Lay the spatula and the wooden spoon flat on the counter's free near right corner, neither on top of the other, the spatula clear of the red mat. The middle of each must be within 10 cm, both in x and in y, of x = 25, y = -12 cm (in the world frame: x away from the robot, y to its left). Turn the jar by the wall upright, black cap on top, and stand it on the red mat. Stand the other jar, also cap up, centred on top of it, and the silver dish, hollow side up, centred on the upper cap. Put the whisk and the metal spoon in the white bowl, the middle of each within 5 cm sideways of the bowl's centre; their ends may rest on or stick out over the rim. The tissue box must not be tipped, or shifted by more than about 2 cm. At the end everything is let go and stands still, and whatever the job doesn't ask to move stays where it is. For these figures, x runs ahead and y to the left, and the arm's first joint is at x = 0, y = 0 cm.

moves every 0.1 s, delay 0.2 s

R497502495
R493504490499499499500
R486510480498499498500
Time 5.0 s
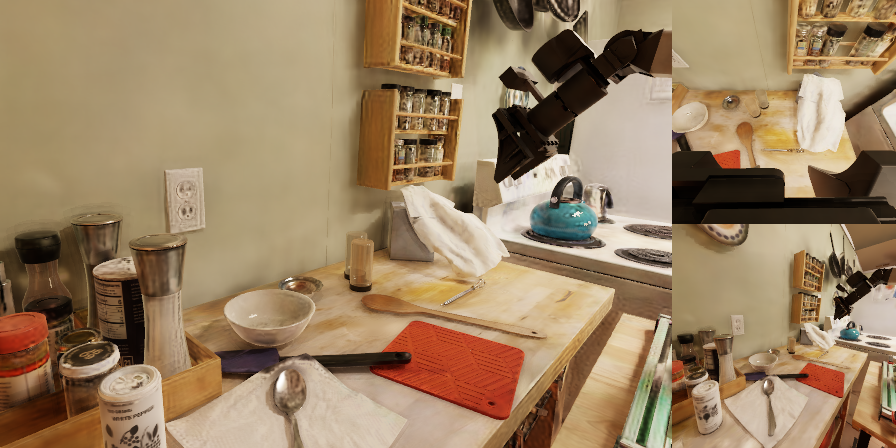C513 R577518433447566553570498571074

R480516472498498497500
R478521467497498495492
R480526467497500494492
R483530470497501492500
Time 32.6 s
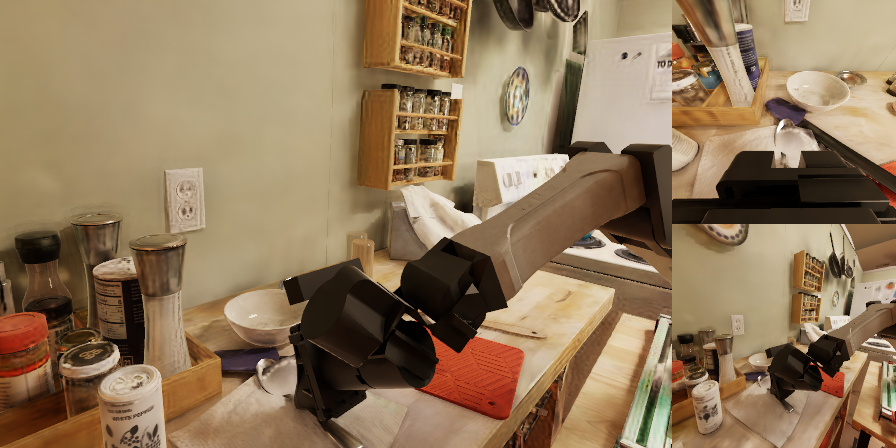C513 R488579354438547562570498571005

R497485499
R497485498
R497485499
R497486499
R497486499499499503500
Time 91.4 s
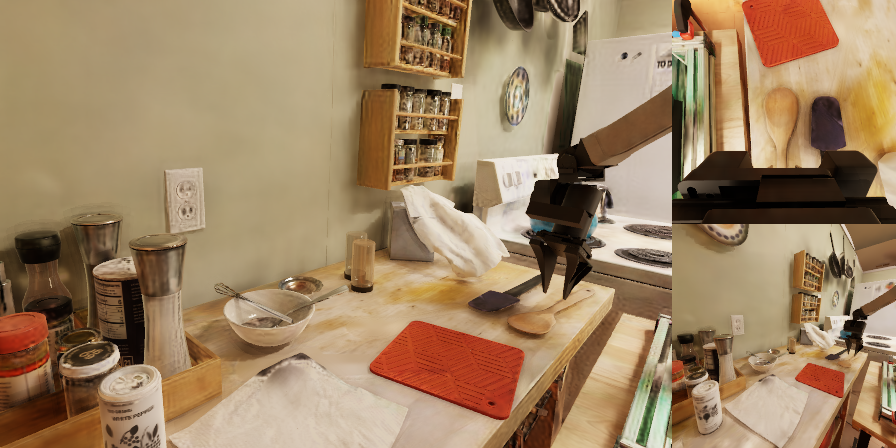C513 R606570427462588472436497577034

R466478502505523489500
R470487506505529490500
R468488513508531493500
R466488518509532497500
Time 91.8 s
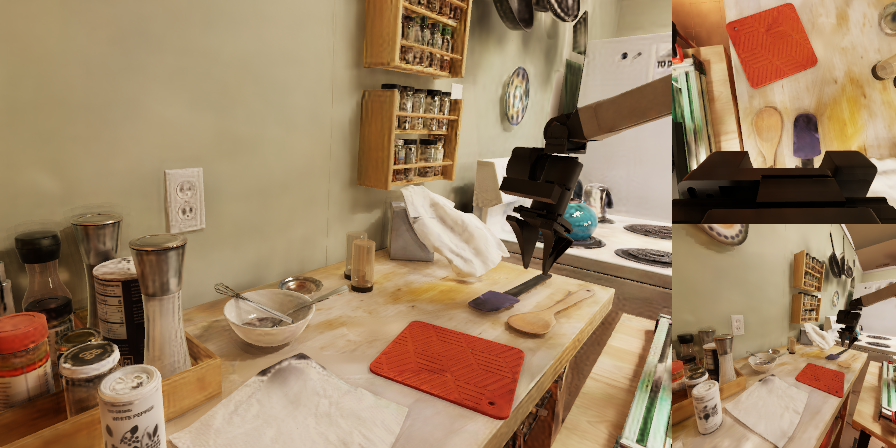C513 R595559425467592480443497582034

R464490519508533500500
R465493519507533502500
R465494518506533503500
R465494517505533505500
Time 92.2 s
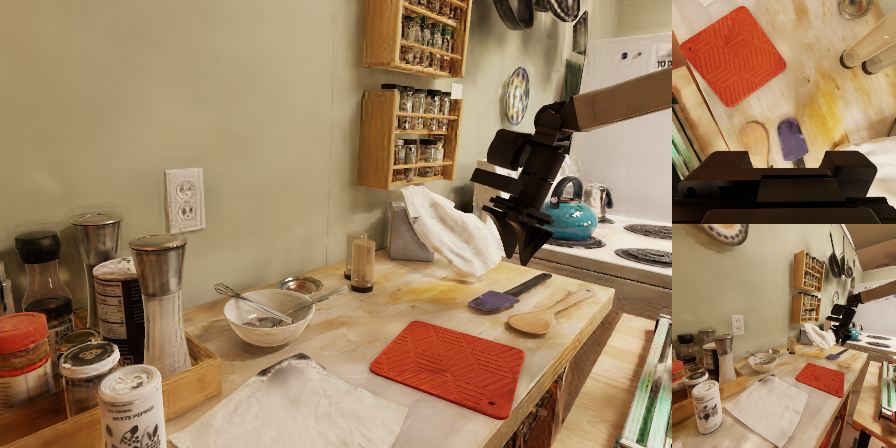C513 R585555427466594496466491594034

R464493517504532507500
R464493516504532508500
R464493515503531509500
R464494514503531510500
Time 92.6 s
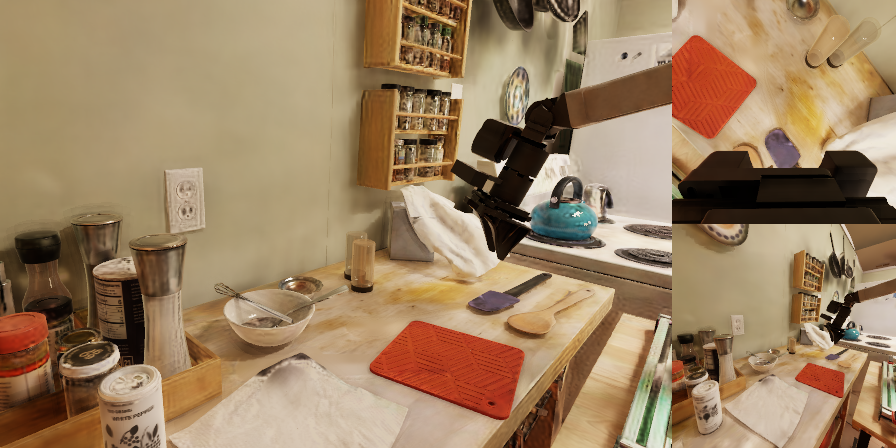C513 R576553429463592511494486599034

R464494515502531511500
R463494515502531512500
R461494515502530512500
R460494515503530512500
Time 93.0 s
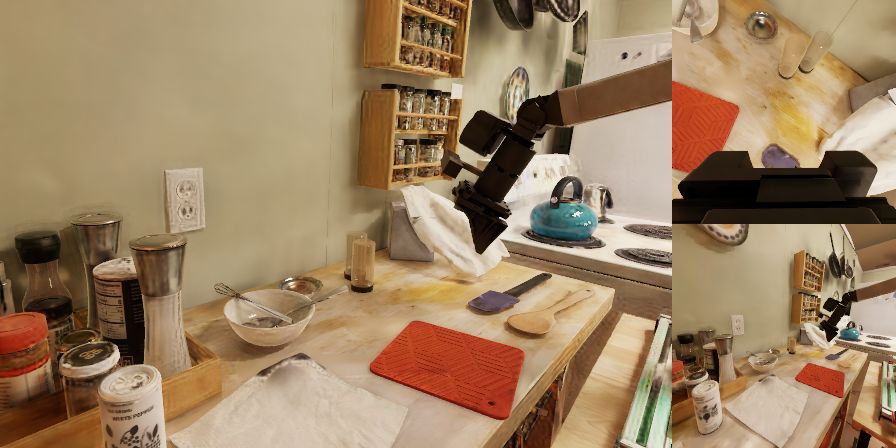C513 R568551431460589524522484596034

R459494515503530512500
R458494516503530513505
R458494517503530513505
R457495517503529513507
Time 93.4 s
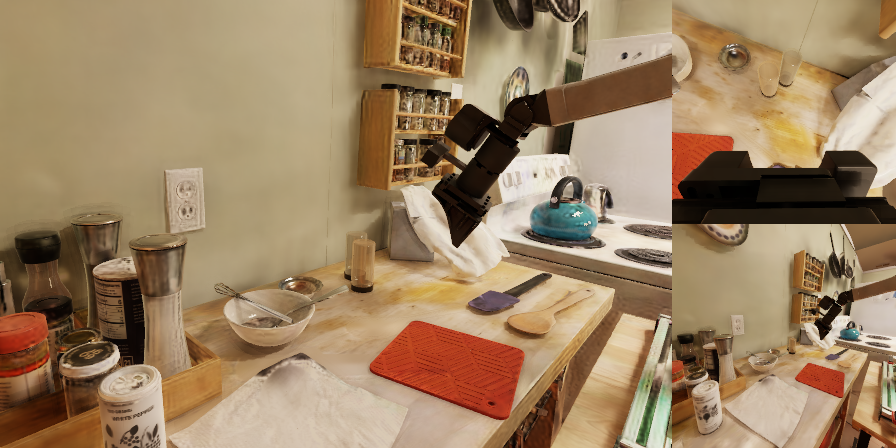C513 R558549434459584536548486587034

R456496517504529513500
R454497517505529513508
R453498517506529513505
R451498518508529512509
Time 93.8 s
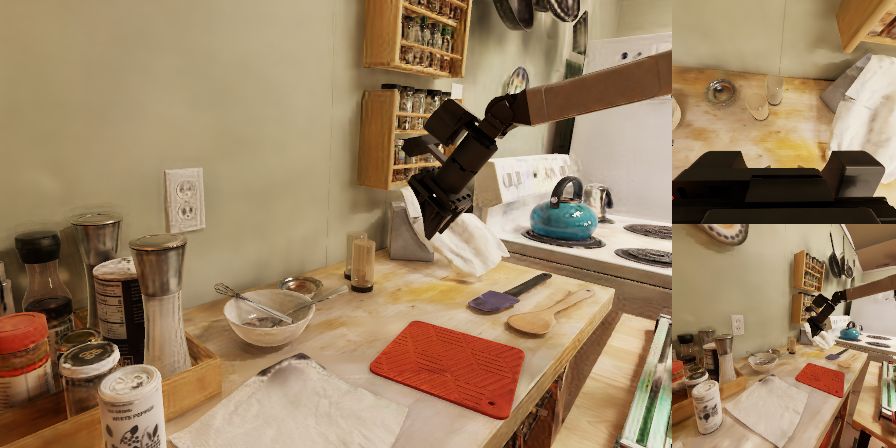C513 R546547438461578550570489571042

R451499519509528512506
R465501515507521508500
R471503514508519507507
R474504513508518506507
